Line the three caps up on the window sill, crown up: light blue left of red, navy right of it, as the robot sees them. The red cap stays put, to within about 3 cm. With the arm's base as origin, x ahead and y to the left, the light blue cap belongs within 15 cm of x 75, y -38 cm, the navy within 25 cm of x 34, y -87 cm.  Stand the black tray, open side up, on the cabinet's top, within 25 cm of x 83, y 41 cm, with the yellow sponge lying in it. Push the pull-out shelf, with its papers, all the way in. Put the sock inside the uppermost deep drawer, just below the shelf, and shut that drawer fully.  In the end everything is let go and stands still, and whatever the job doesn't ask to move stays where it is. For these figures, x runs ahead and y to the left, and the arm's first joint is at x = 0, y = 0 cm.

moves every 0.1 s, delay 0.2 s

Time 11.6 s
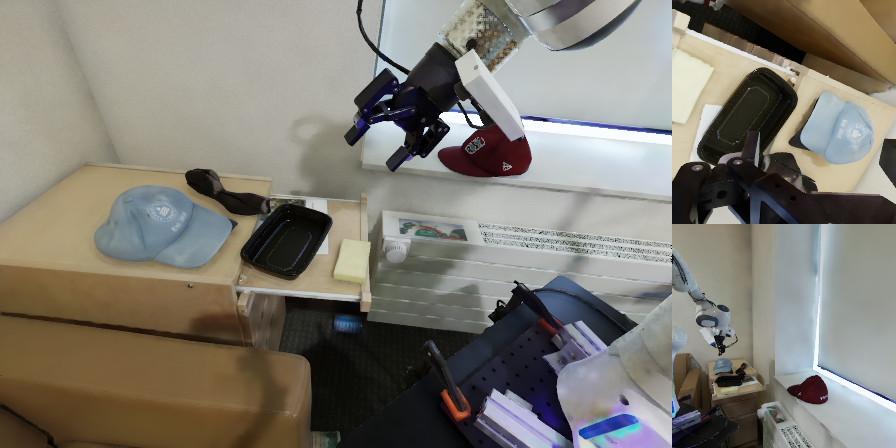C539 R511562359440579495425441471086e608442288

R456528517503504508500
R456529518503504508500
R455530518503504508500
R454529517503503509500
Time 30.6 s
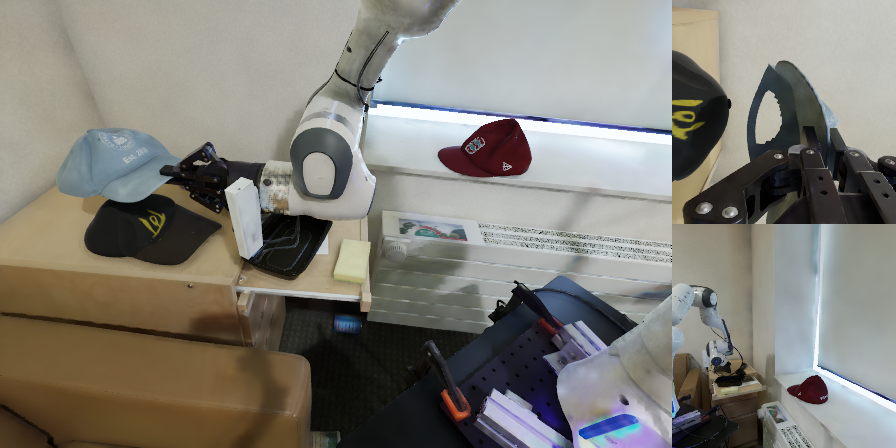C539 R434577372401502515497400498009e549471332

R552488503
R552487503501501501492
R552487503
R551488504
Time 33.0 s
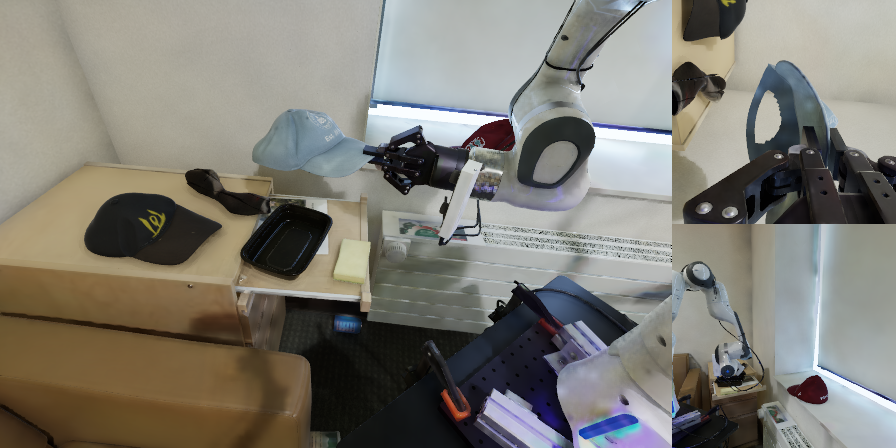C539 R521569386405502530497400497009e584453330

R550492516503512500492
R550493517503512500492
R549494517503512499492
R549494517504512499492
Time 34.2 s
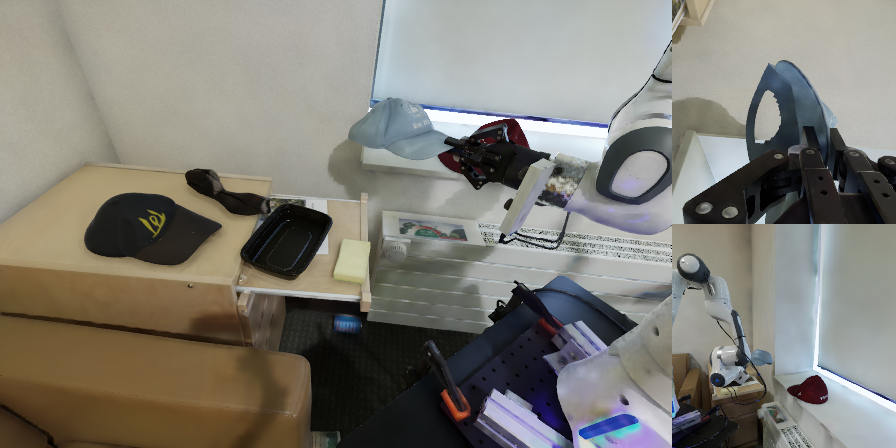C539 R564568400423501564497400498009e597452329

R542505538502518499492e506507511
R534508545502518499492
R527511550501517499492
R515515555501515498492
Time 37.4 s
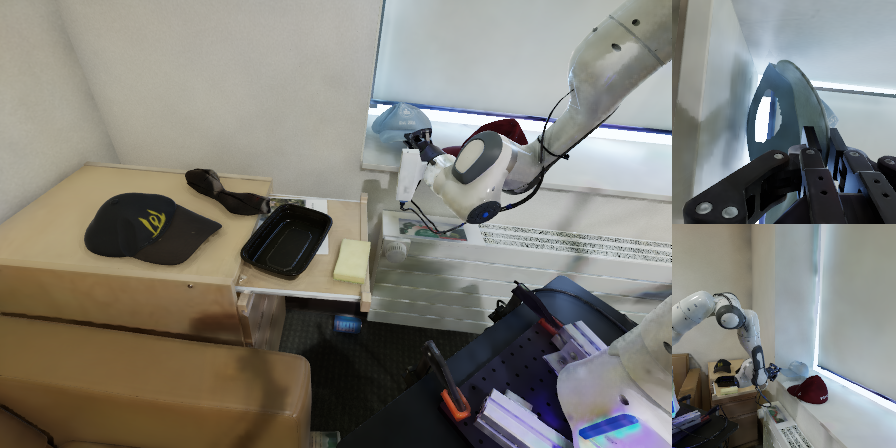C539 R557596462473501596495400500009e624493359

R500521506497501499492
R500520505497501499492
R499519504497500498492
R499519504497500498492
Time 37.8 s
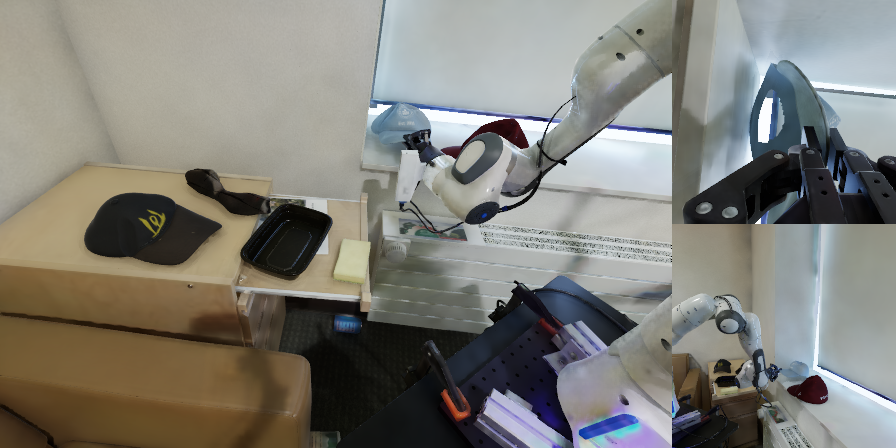C539 R557596463473501596496400500009e626496359

R500516504
R500513503
R500509501
R500505500
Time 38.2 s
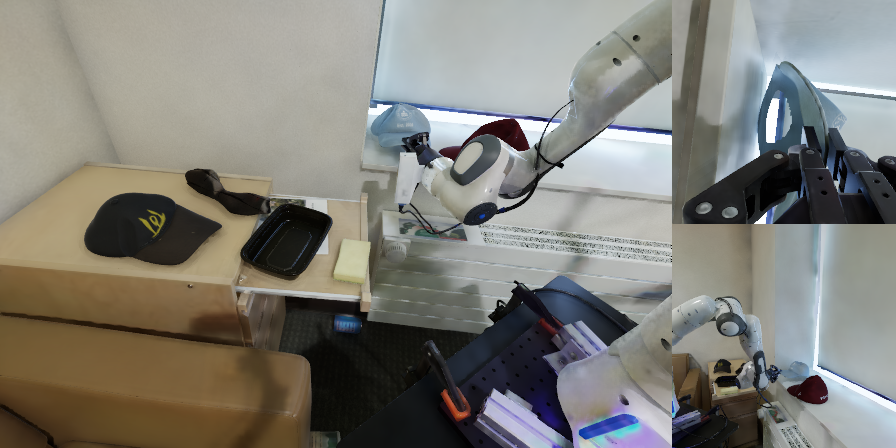C539 R556600464473503596494400502009e627499359

R500502499
hold
hold
hold
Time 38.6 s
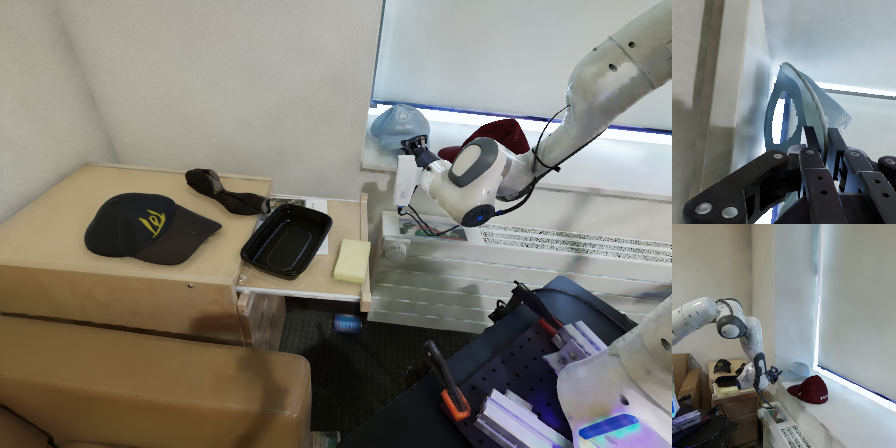C539 R556601464474504596494400502009e627500360

R500498499500500500540
R500498499500500500540
R501498499500500500540
R501494501501501501540
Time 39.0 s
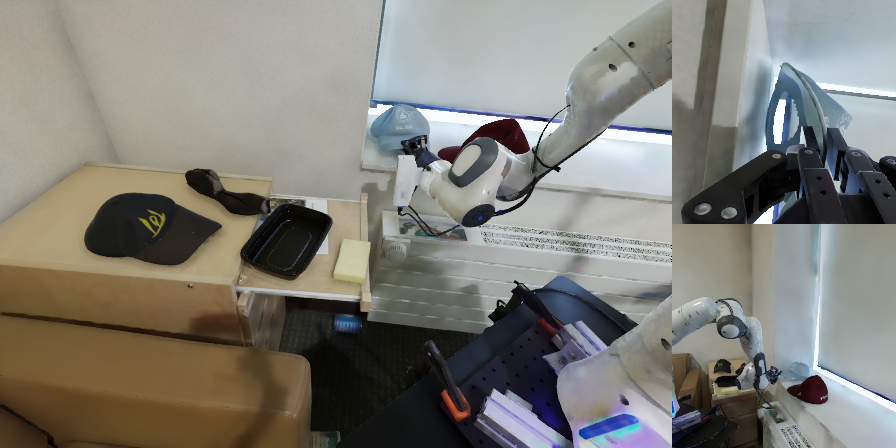C539 R556602463473505596493400504020e627500360

R501494501502501501540
R501494501502501501540
R501494501502501501538
R500495500501501501528
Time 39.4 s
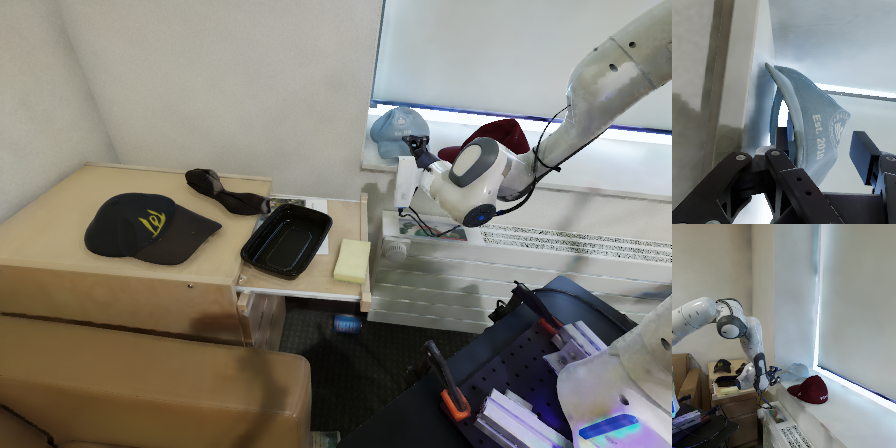C539 R556602463473505596493400504057e627500359

R500496500501500500519
R499497499500500500509
R500498499
R499498498
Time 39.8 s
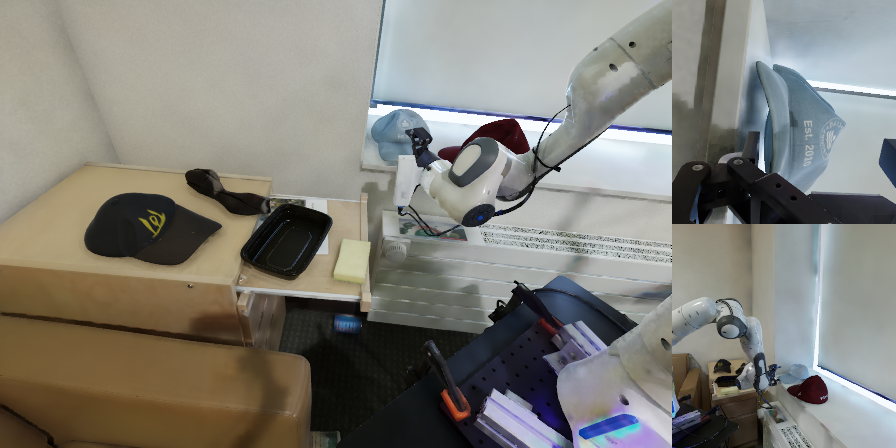C539 R557601464474504596494400503086e627500359

R500499498
R500499498
R500499499
hold
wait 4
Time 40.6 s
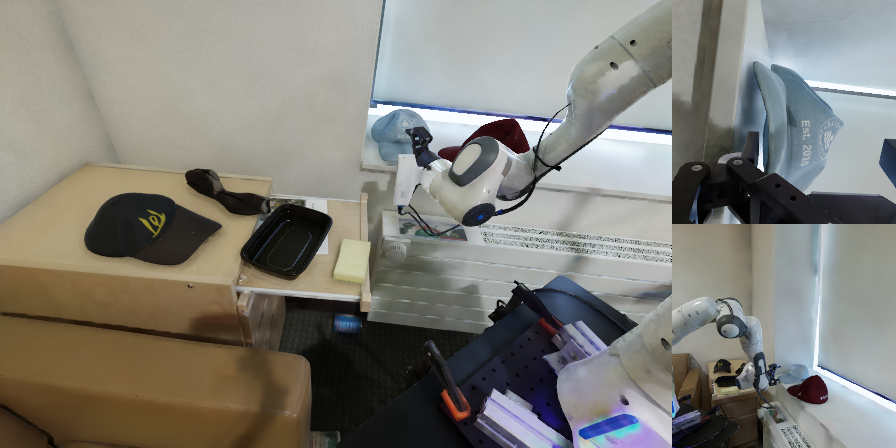C539 R556601464474504596494400503086e627500359

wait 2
R502501491
R505501482
R509502470
R512503462501498500500e525499487
R512502455501496500500e529499484
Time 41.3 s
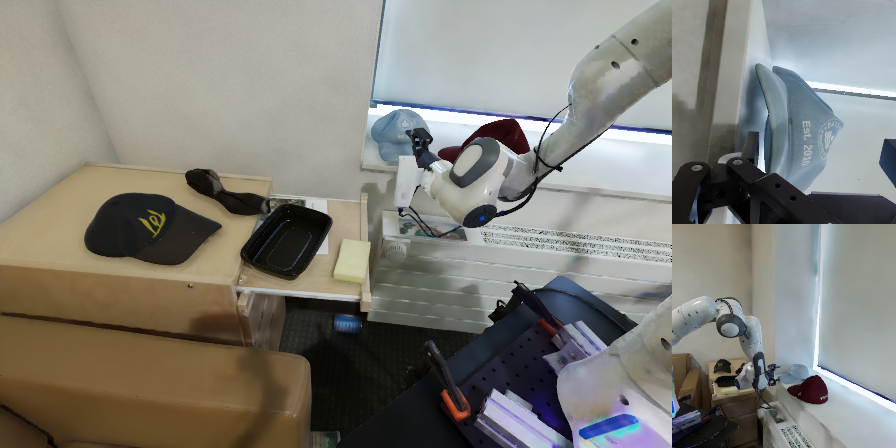C539 R557602459473505596494400504086e629499358

R510500452502494500500
R500492453504488500500
R488485456506481501500
R477478459507477501500
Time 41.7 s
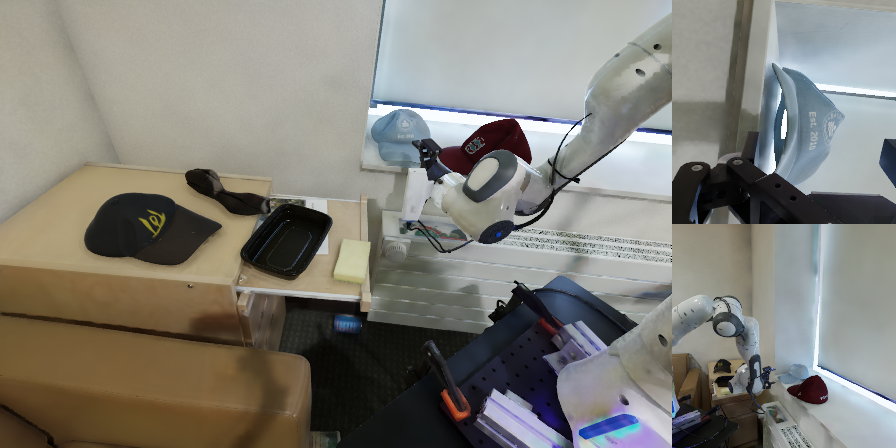C539 R559604447469506595495400504086e633497355

R473474463507474502500
R470473463506473502500
R469473463505473502500
R468476463505472501500e489476495
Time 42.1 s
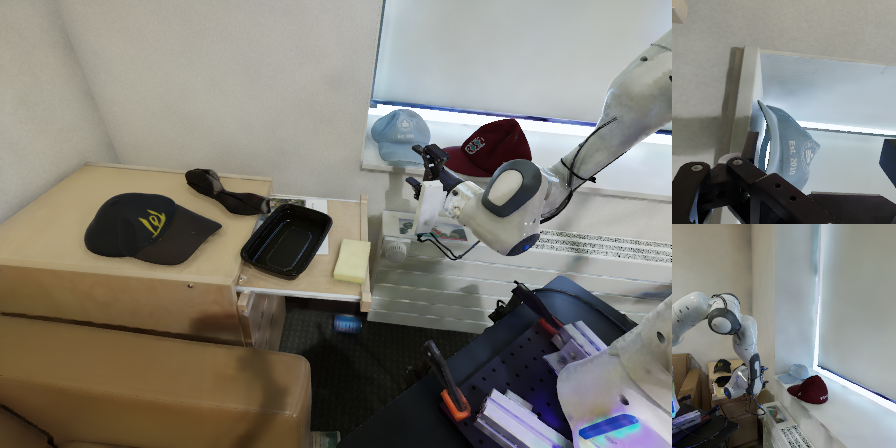C539 R552599436448499585497400497086e636494352

R468478463505472501500e488479497
R466482463505471501500
R463484464505471501500
R460487465504474500500
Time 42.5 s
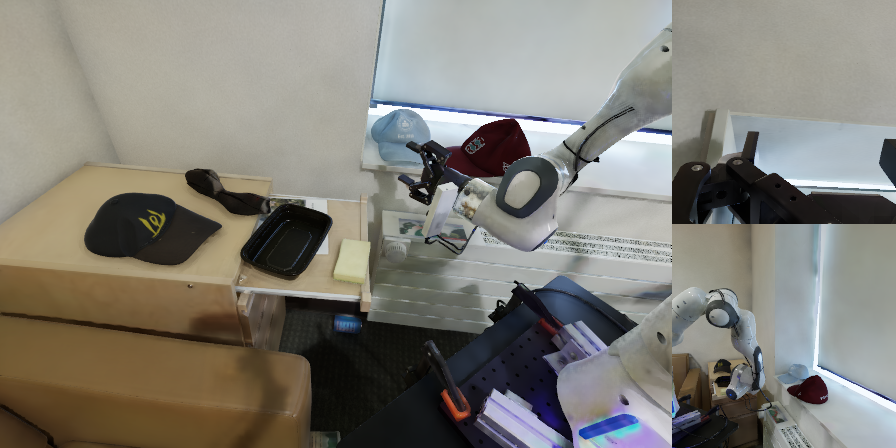C539 R544592426428494569501400492086e634488351

R459489467504476499500
R458493469502481497500
R457496470500485494500
R456499471499487493500e471483503
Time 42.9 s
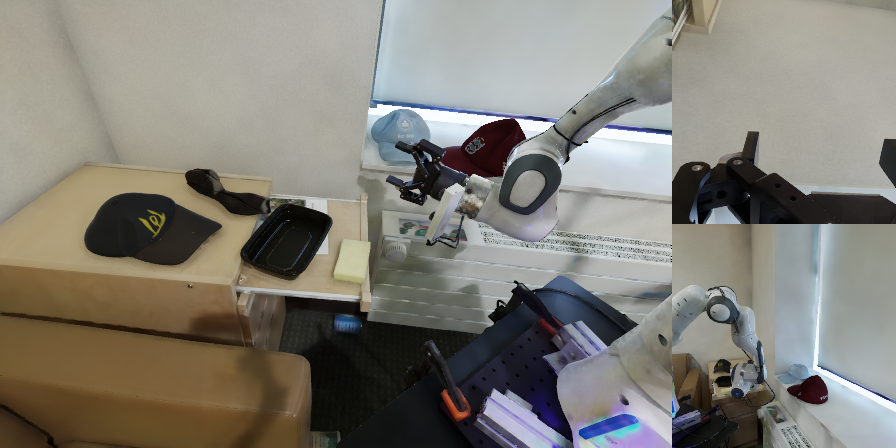C539 R533589416414492550503401490086e629485352

R454498471499488492500e469482502
R454500473498489492500
R454501475498490492500
R454502477498491492500
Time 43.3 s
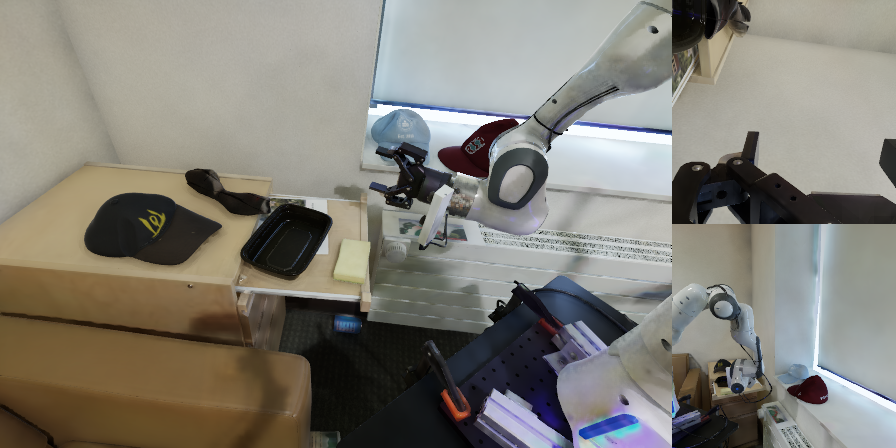C539 R521590407409499540498400493086e622482353

R455503478498492492500
R455504478498492493500
R455504478498491493500
R455504478498491493500e469493503
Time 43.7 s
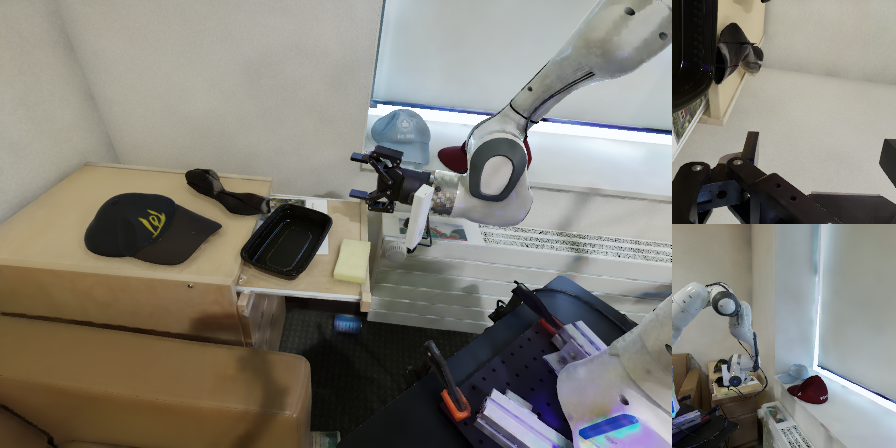C539 R508592400406507533491400496086e613479354

R454504480498492493500e467494502
R453504481498492493500
R452504482499491493500
R452504483499491493500
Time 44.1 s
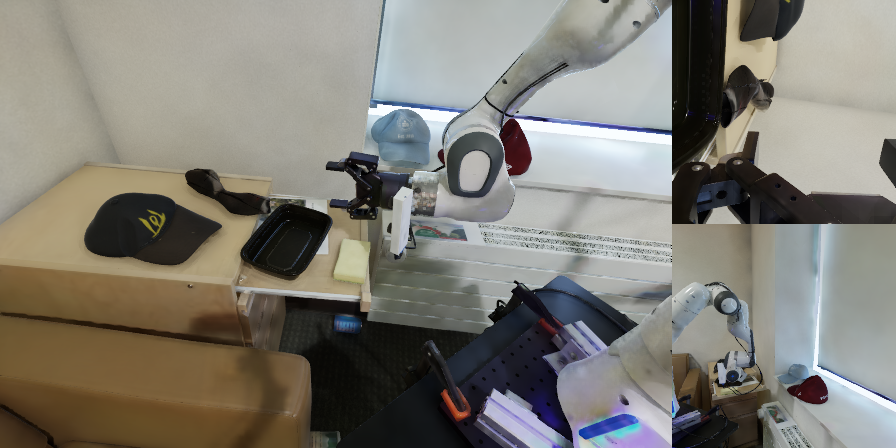C539 R496594392404514525485401499086e605477355

R452504484498491493500
R452505485498492493500
R452505485498492493500
R451506485498492493500e465504501
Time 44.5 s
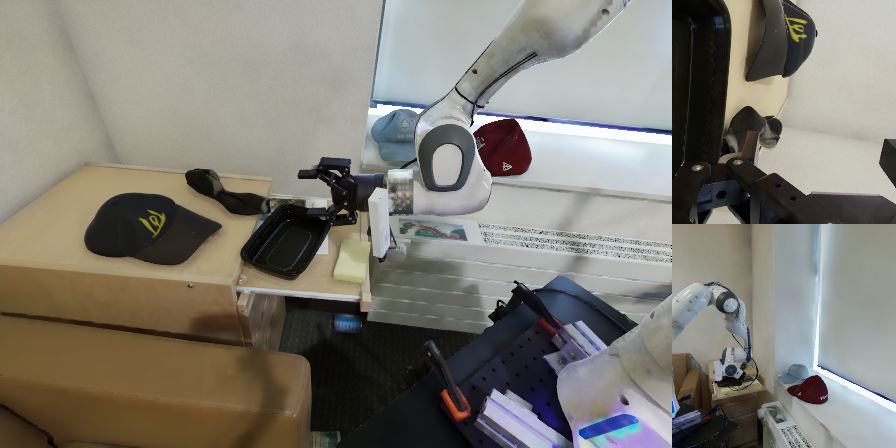C539 R483596385404522516478403500086e596476355

R451507485498492493500e464507501
R450511487498492493500
R450514489498492493500
R451519494498495490500
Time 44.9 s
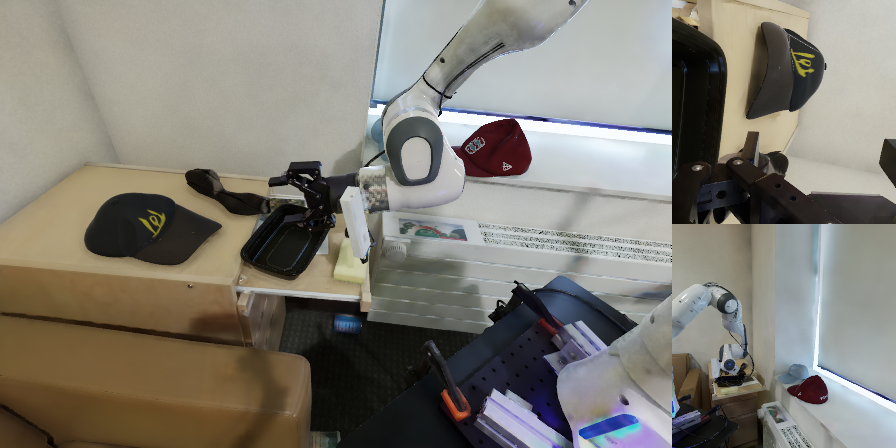C539 R471597378405529507471404500086e586476355

R452524498498499486500
R454528501498503483500
R458528503498505483500
R464527504498506484500
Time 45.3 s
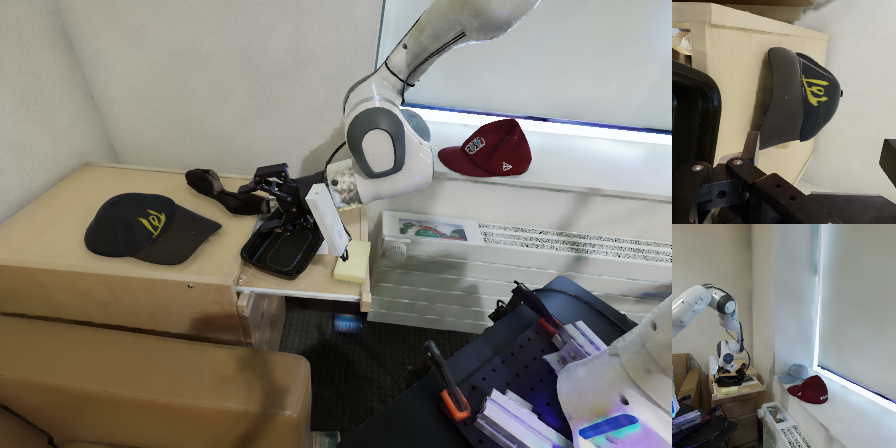C539 R459601375409542503458409502086e575477353

R475523507499504489500e467517498
R481524509500504491500e472519499
R486525511500504492500
R488525511500504492500
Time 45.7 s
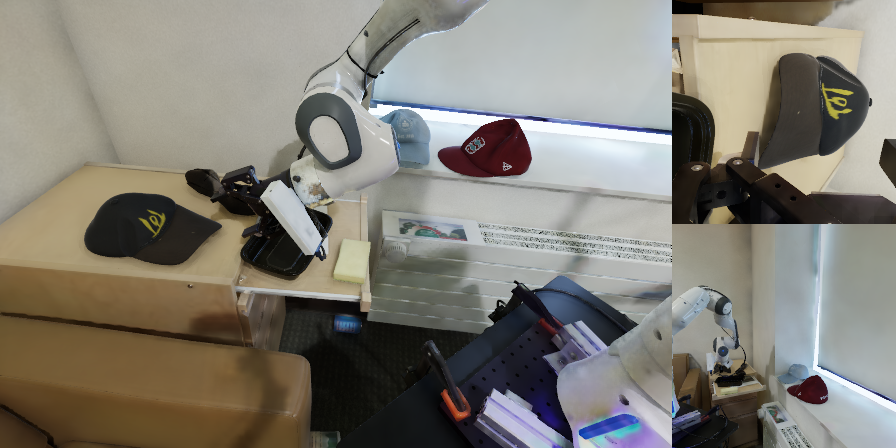C539 R450604374416553506447415505086e565478349

R487524509500502492500
R487523507500501493500
R487522507500501493500
R488523507500502493500
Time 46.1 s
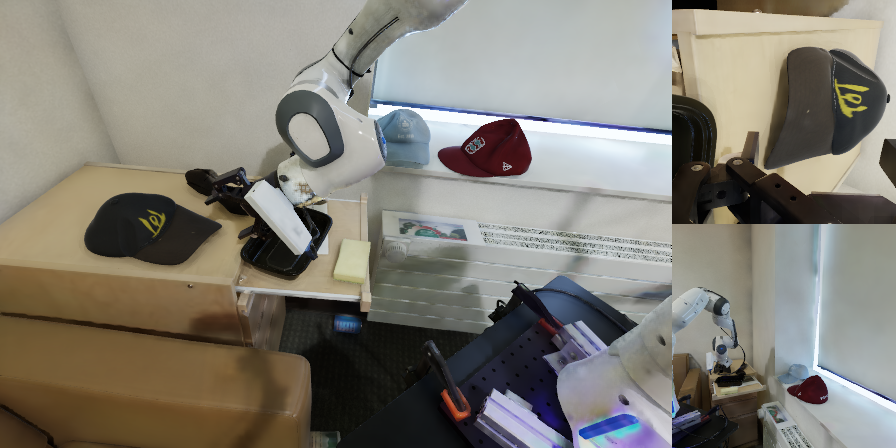C539 R448606375420559509442419508086e559479347

R489523507500502493500
R491521506500501494500
R494519505501500496500
R496518505
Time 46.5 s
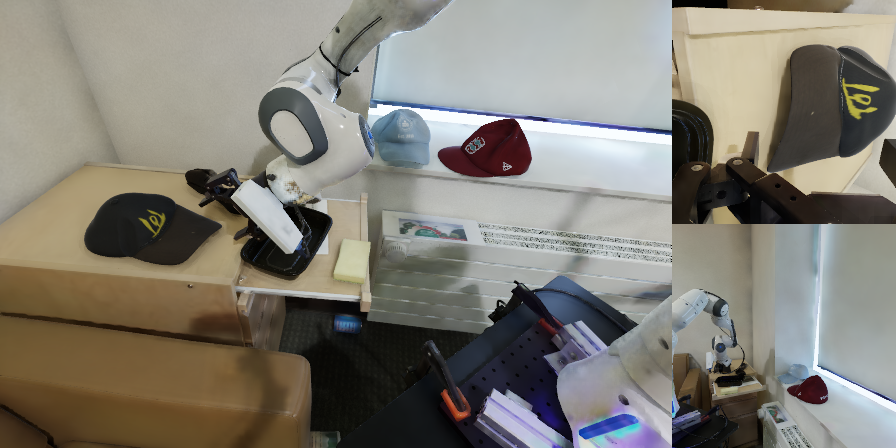C539 R445608375423563511438422510086e556481346

R499518506
R499518505
R499517505
R498516503
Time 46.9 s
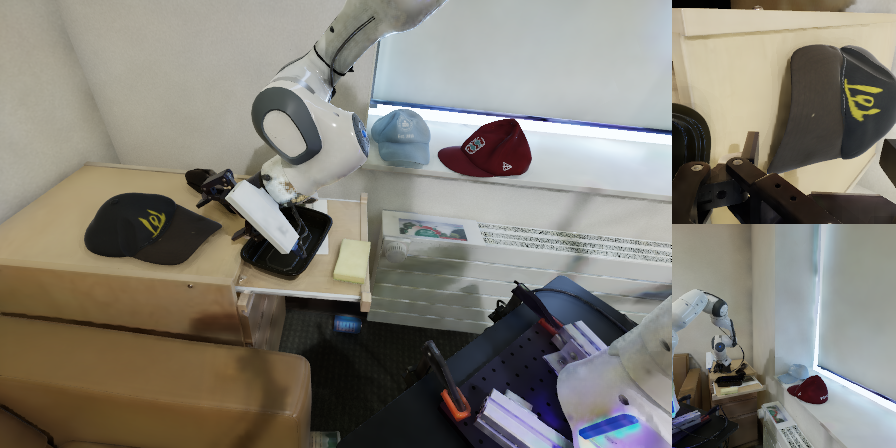C539 R445608376424564511437423510086e554482346

R498513502
R498508501
R499502500
R499498500
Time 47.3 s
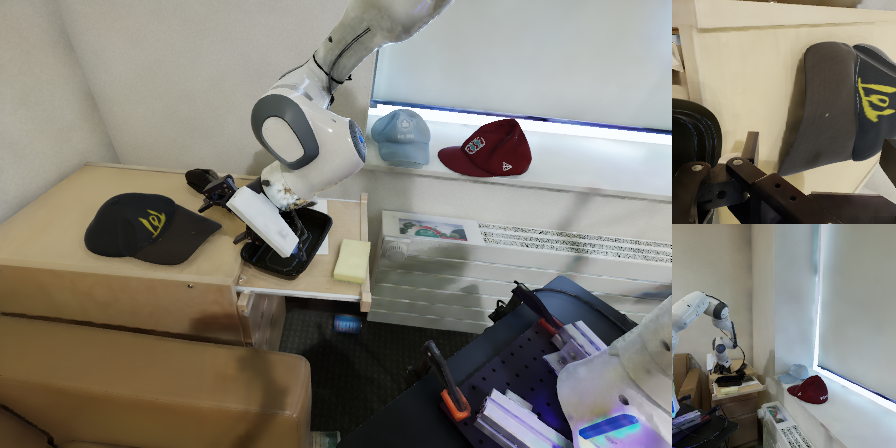C539 R445613377424565511436424509086e554485348

R500495499
R501495499
R501495498
R502496498
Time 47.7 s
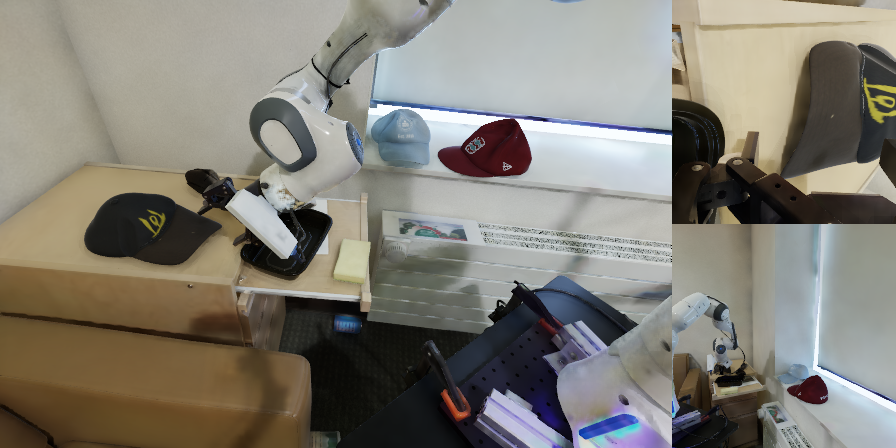C539 R444613377425565511436424509086e553486348

R502496498
R502496498
R502496498
R502497498
R502498498
R502499497
R502500498
